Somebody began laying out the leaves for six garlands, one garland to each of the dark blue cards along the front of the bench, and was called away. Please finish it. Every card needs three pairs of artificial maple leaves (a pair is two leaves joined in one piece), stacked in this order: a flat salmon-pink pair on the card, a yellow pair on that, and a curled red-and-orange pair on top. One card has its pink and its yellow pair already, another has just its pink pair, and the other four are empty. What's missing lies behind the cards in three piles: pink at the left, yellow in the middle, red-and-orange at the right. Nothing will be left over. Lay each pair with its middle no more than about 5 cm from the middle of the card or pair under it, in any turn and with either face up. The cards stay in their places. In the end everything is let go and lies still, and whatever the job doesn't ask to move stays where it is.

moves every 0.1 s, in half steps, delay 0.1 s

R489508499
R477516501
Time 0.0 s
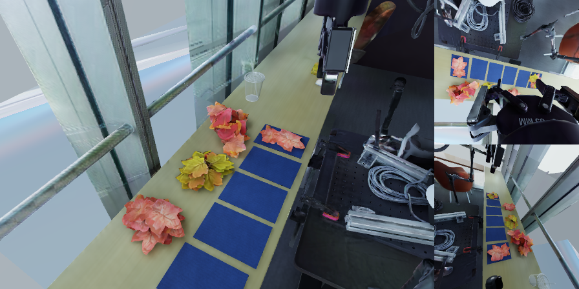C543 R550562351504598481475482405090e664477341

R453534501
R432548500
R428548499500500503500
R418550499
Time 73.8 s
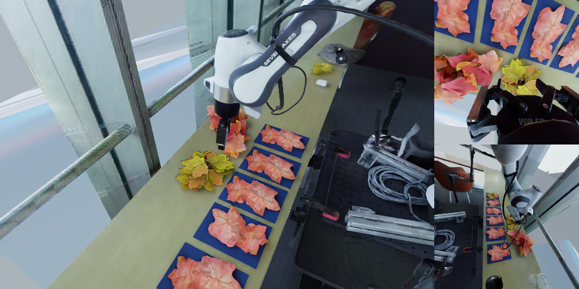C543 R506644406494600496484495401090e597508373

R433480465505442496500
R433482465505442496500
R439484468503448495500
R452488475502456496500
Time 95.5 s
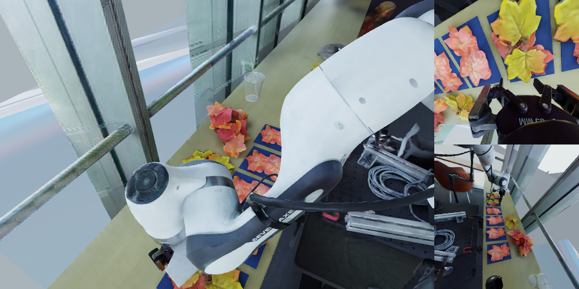C543 R482664325505599515429514431082e580538327

R493508498
R496502498
R499496498
R502494499
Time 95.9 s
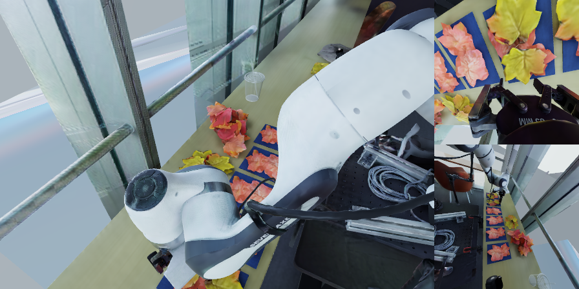C543 R480666324504599516429515431082e579540327

R504496499
R505484496
R503470495
R503436497499502498509
R506406500497502497509
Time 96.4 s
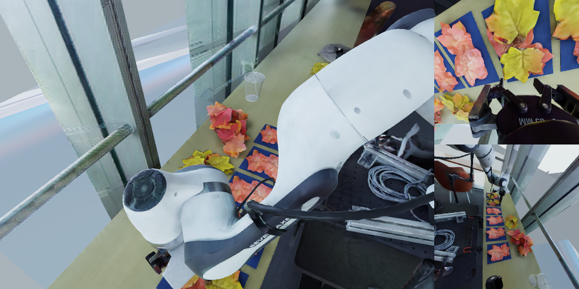C543 R479665324503599516429514431082e579540327

R513408531497502497507
R521424561496502498500
R530448590493502498500
R535470584495500497500
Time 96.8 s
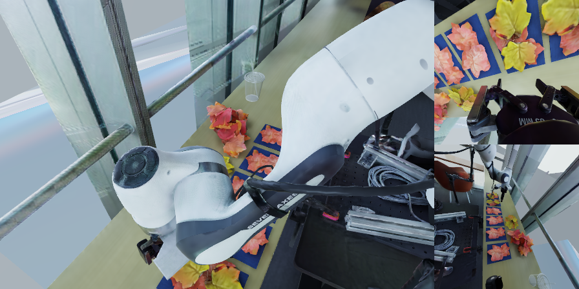C543 R477654327502599516428512432090e580534329

R533478585492498499500
R531478579489498502500
R532476580487498503500
R532476562486498502500
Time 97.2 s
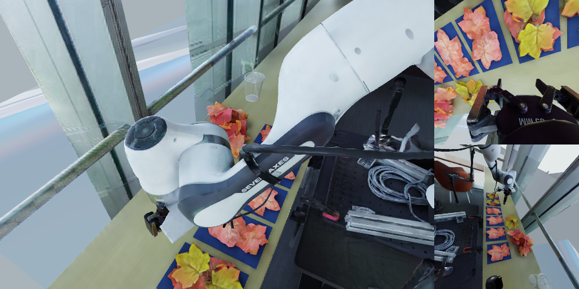C543 R478652341502599514427512433090e581529335

R532474562486498502500
R532474565484498503500
R530474572484498503500
R530478556484500503500
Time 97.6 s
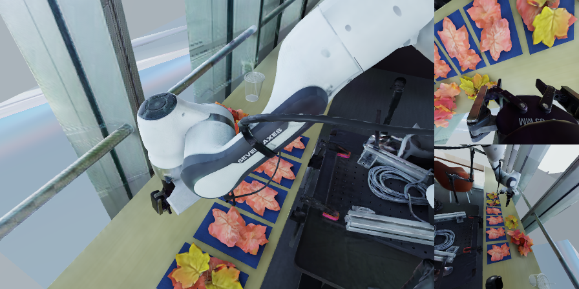C543 R479650353501599511426508433090e582525341

R529476562485500505500
R528476563485500505500
R527474572484500506500
R525476557485498505500
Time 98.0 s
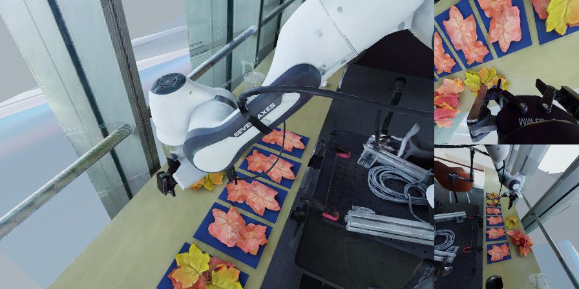C543 R481648365500600507425505434090e583523347

R526476562485498505500
R526476564485500505500
R524476571484500506500
R523478557487500506500
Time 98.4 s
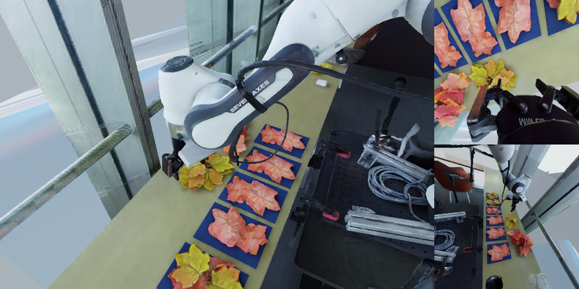C543 R482645377498600503425501434090e584521353

R522478560487500506500
R522476563485498507500
R520474570485498507500
R517478554487498506500
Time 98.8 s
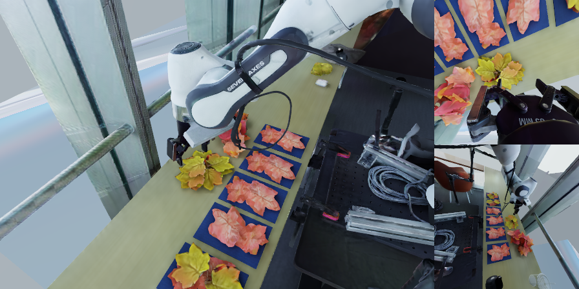C543 R483644388497600499424497435090e585520360

R516478555487500506500
R512478548488500505500
R511480543488498505500
R509482529490498503500
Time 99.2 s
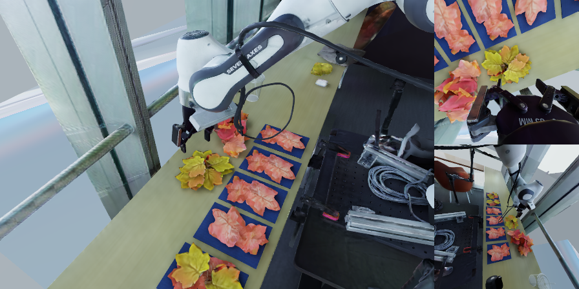C543 R485642399494600496424493436090e586520365

R511484525489498502500
R508486519490498501500
R507486518490498501500
R506488516491498502500
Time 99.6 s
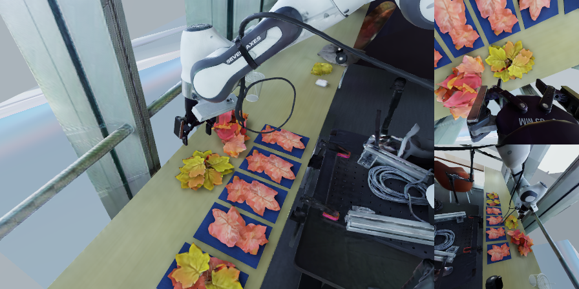C543 R486640405493600495423491436090e587520368

R506490513491498502500
R506494510493498501500
R506494510493496501500
R506494510493496501500
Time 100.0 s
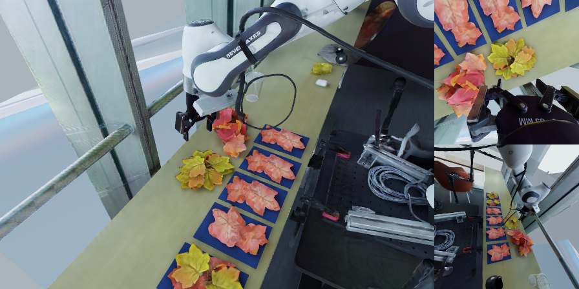C543 R486639408493600494423491437090e588520370

R505494509493496501500
R504496505493498501500
R502498499493498501500
R502500493493498501500
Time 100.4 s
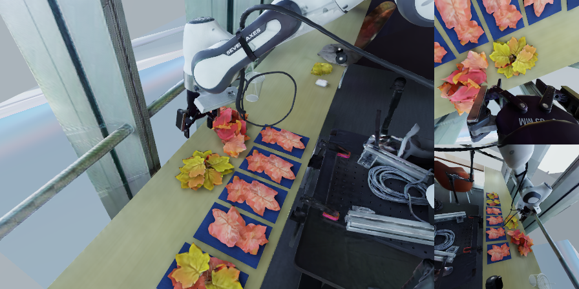C543 R486638410493600494423491436090e588520371

R502500493493498501500
R502502493493498501500
R503502495493498501500
R502500496494498500500
hold
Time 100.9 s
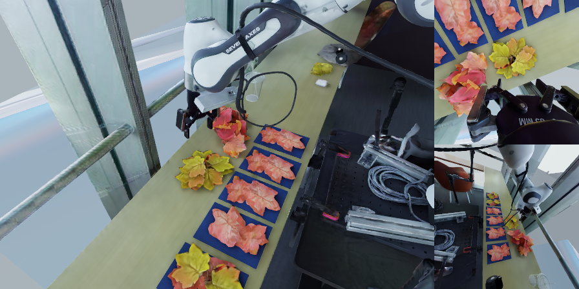C543 R487638409493599492424489436090e588520371

hold
hold
hold
hold
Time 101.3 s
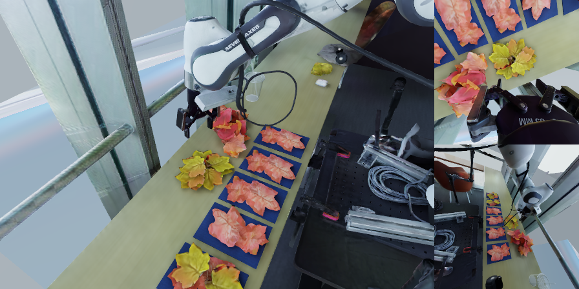C543 R487638409493599491424488436090e588520371

hold
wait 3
R501504489500502500492
R502508477502506499492
R501520449506518498493
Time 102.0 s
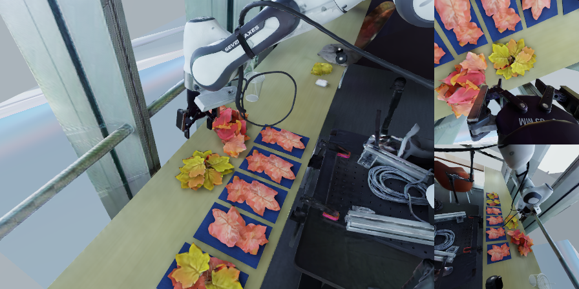C543 R486638409493599490424488436085e588520371

R501530428512532495500
R502530432513530497500
R505538432517534496500
R509546440520538496500
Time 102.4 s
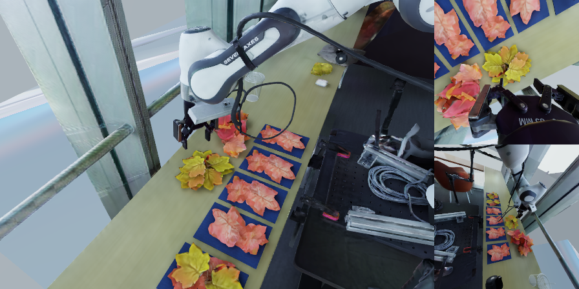C543 R485642399494599492417491445082e586521366

R512542458520536496500
R511554470520532499500
R510562481518528500500
R509550495516522500500
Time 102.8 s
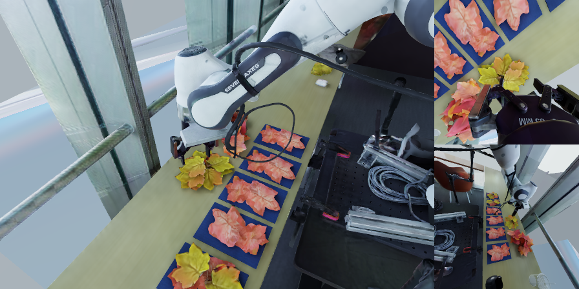C543 R485649389496600497409495458082e584522359

R508550509514514501500
R503544516511508501500
R501534520511506501500
R497530518510504502500
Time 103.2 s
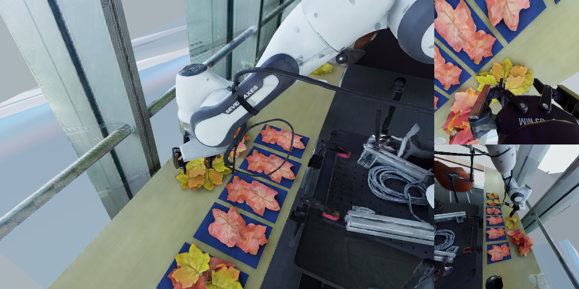C543 R486657387497600500407497464082e582526357

R493526516510504502500
R492522515508502503500
R492520515508502503500
R492520515508502503500
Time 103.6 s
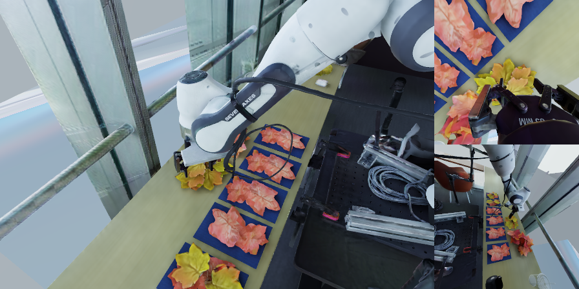C543 R487662388498600501407498464082e580529357

R492518515508502503500
R492518515508502503500
R492516515508502503500
R492512515508504503500
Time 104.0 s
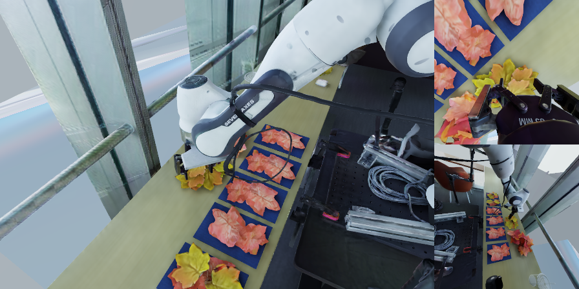C543 R487665388498600501407498464082e580531357

R493506514508504503500
R493502514507504505500
R493498514507502505500
R493498514505502503500
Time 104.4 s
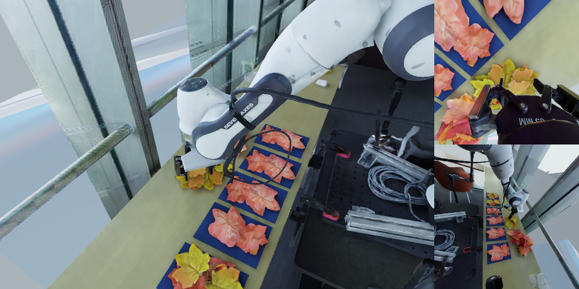C543 R486666388497600501407498464082e579533357

R495498512507502502500
R496498511507502502500
R498498507
hold
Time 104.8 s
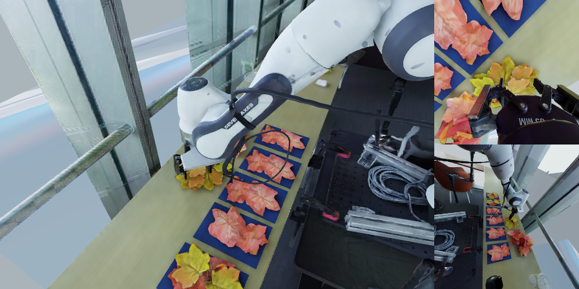C543 R486666389496600503406497465082e579533357

hold
hold
hold
R504500502
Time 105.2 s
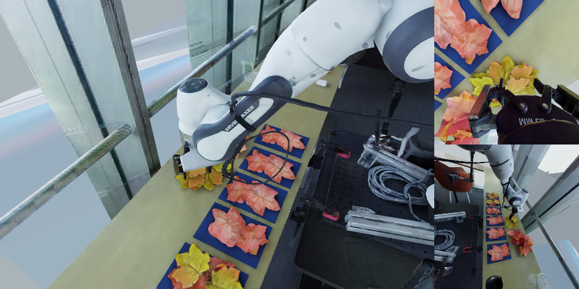C543 R485666389496600505406498465082e579533356

R504500502
R504500502
hold
hold
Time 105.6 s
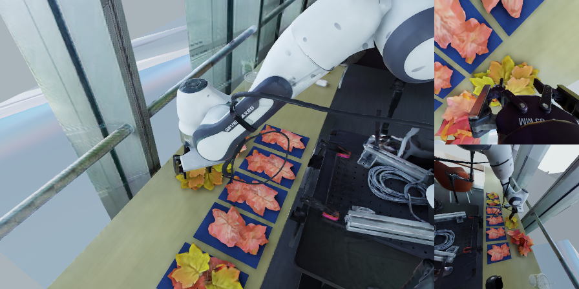C543 R485666390496600505406498465082e579533356

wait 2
R502498499498500501460
R502498499498500501460
R502498499497500500460
R500498497497500500468
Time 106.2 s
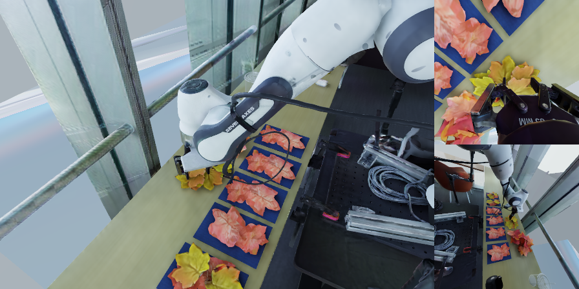C543 R486666390496600505406498465064e579533356

R502498496497500500477
R502498496497500500477
R502498496497500500478
R502500496
R502498496
R502498496
R502498496
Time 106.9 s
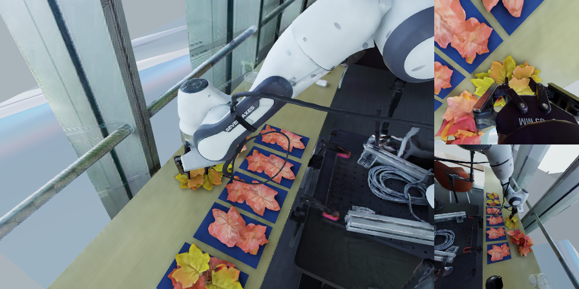C543 R486666390496600505406498466058e579533356

R502492496
R502486496
R502468496
R503450497
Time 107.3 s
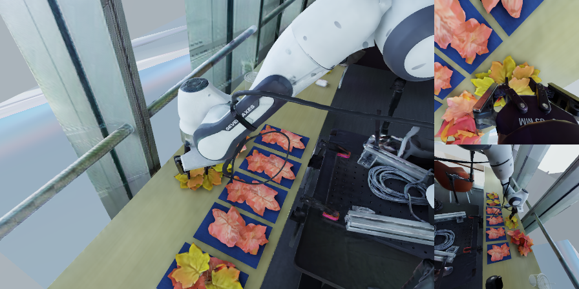C543 R485665390495600504406497466058e579532357

R505424496
R509404495
R521400466
R533404437
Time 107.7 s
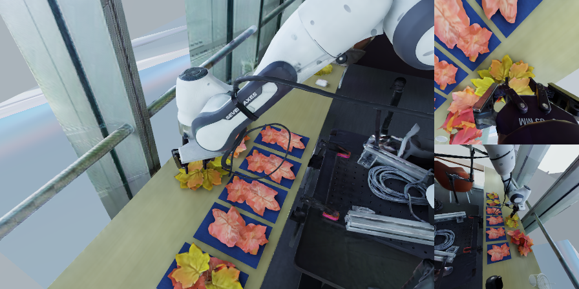C543 R484657389494600503406496466058e581527356

R538432436
R537458447505500496490
R532478470506502495490
R525490489507502496490
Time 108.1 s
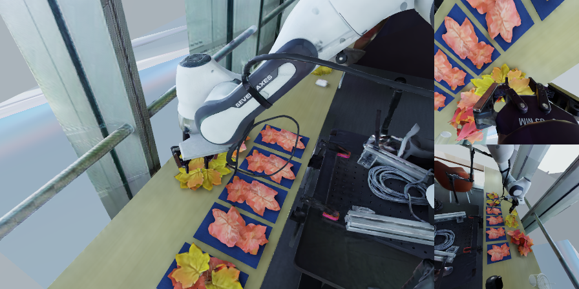C543 R487647379494600501407495464058e586517353

R517492498507504496490
R511492504507504499490
R507490508507504499490
R503488510508504501490
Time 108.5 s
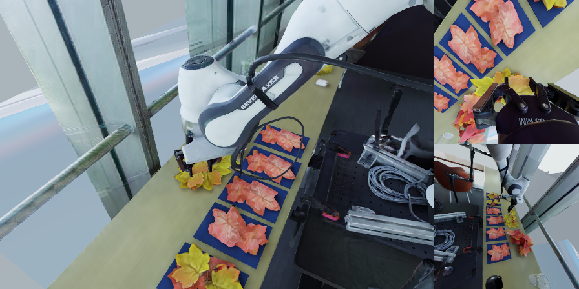C543 R490647376496600501407497464058e587516351

R500488513508504501490
R500490513508504501490
R499490514508504501490
R498492510506502500490
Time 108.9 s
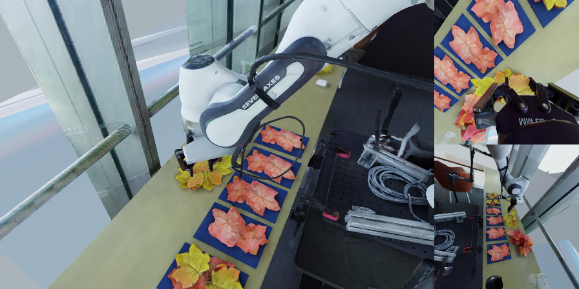C543 R490646377496600502407497465058e587515351

R498496507
R498498504
hold
hold
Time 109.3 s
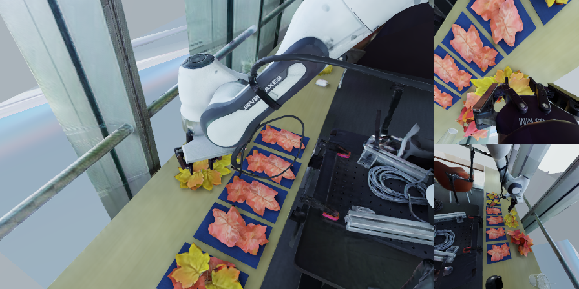C543 R490646378496600504406498465058e587515350

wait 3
R502504487500502500490
R506508476
R514514449500518497490
R521518426499532496490
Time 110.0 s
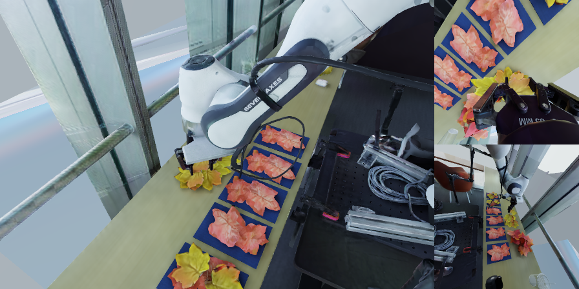C543 R490646376496600504406498467058e587515349

R527520411499542493490
R530522406498548491490
R524516432496538493490
R525516434498540491490
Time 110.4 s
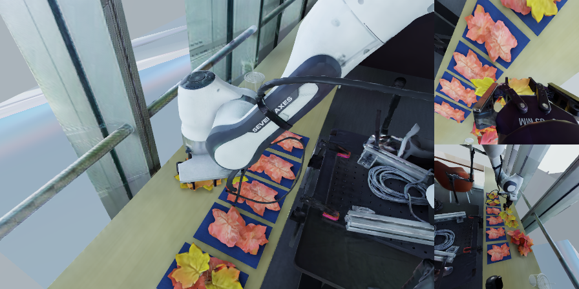C543 R493649364499600505401500485058e587515343

R526520433497544490490
R521516448498536491490
R522524436498538491490
R524530429497542490490
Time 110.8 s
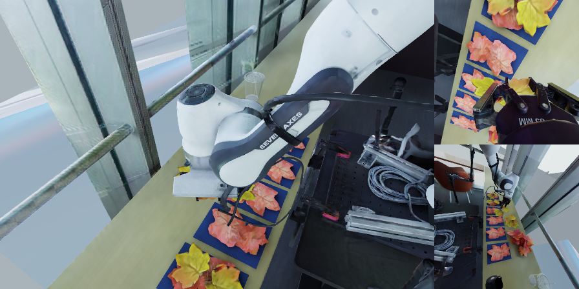C543 R497651355503600505400503503058e588514338

R518528445498534491490
R516534444498534491490
R514538443499536490490
R514542446498532491490
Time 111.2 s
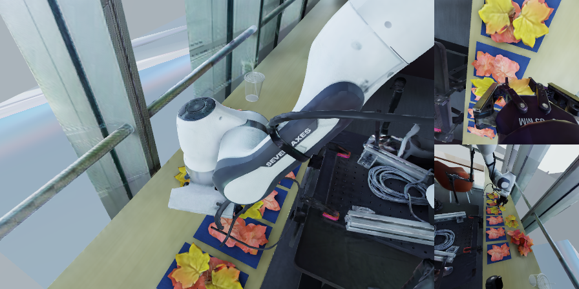C543 R500654346506600504402505521058e588515333

R511544448499526493490
R505542459498516494490
R501540467499510496490
R495538478497506497490
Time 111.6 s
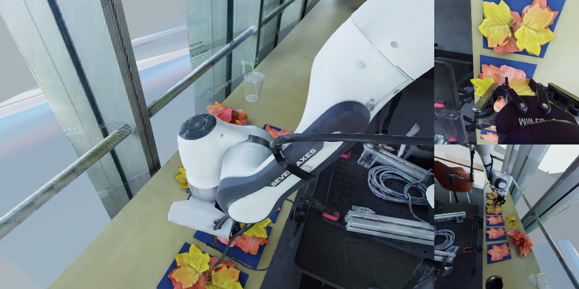C543 R503658339510599504405508532058e588517330

R488536484
R485534489
R482534489
R481532490
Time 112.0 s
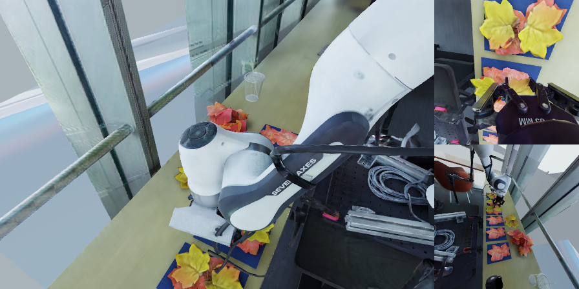C543 R505661338511599504406509533058e587519329

R480532489
R480530489
R478528487
R478524487496502501524
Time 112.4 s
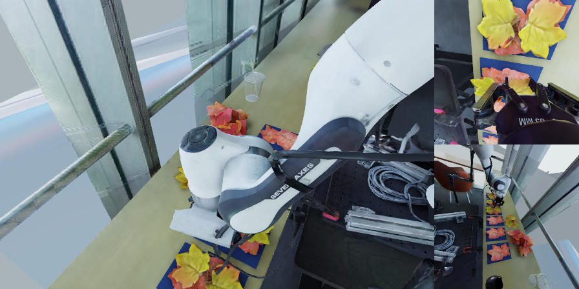C543 R505663338511599505406509533058e586520329

R478520487496502501524
R481518487496502501524
R481518487496502501515
R485516489497500500506
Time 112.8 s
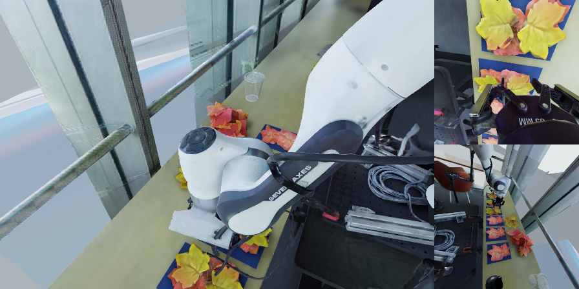C543 R504664338511599504406509534079e586521328

R491514492
R495508494
R499502496
R502496499
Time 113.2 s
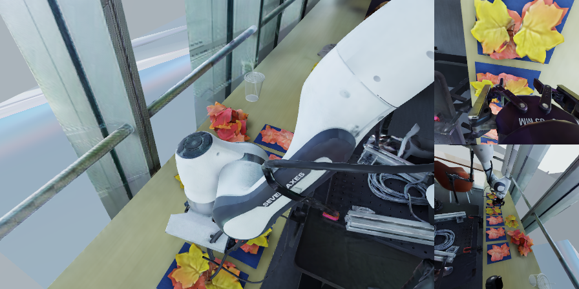C543 R502666337510599504406508534082e584524328

R504494499
R506494500
R506494500
R504482502
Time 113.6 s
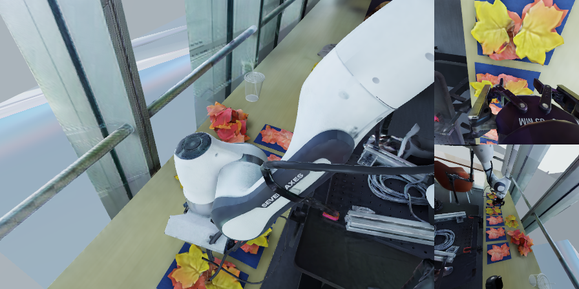C543 R502667336511599504406509533082e584524328

R501470502
R498438501
R496408501
R492408531500490503509
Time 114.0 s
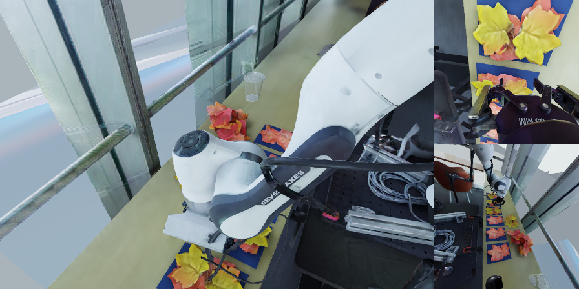C543 R501664336511599503406509533082e585523328

R490416562501478504509
R497442571503474503507
R504462584505466503500
R503470590505458503500
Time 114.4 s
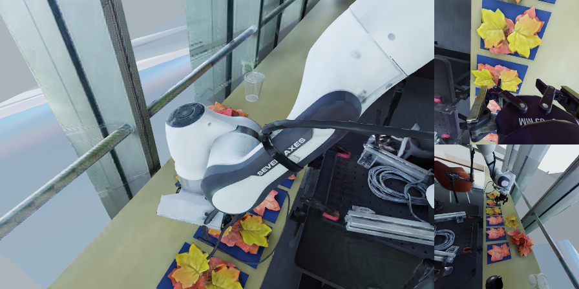C543 R497653341508600502403507524090e587518331

R500472592507452505500
R494468592507448508500
R489466591506448510500
R489466589506446510500
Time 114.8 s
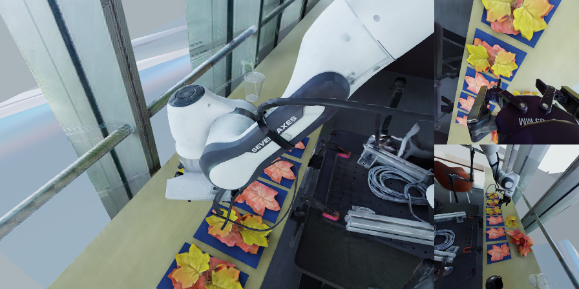C543 R495650355506600505400506502090e587516336

R489466586505446509500
R491468584507446508500
R489468583507446508500
R487468583508446509500
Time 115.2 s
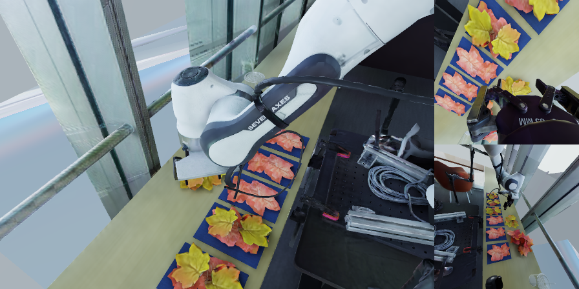C543 R492646369501600508403503476090e587515342

R484468582509446508500
R482468581509444508500
R489474554508460506500
R488476550507464505500
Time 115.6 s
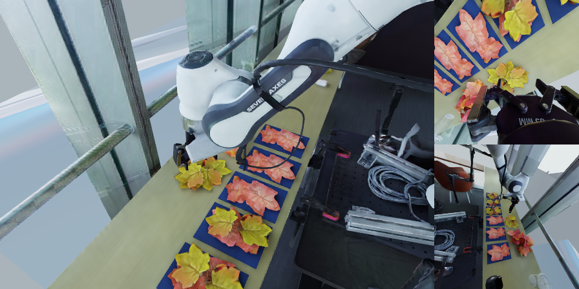C543 R490642382496599511412502452090e588514348

R485478544507466505500
R484478543508466506500
R484480543508472506500
R487482537507478505500
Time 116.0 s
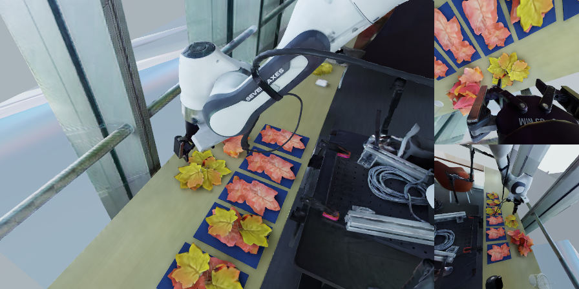C543 R488640389493599512421502438090e588513352

R489484530505484503500
R488486523504486505500
R490488519504488505500
R492490518504492505500
